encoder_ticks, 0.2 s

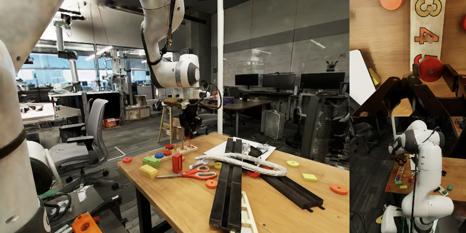R joints 6 33 18 -106 -14 137 35, 592 248 70, -1 1 -100, 7 100 1, 36. Camera 76 -304 319, 60 77 -21, 78 -62 -3
2112,2419,2256,838,1884,3609,2452,36

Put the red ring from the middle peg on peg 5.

2121,2431,2247,841,1873,3620,2459,0
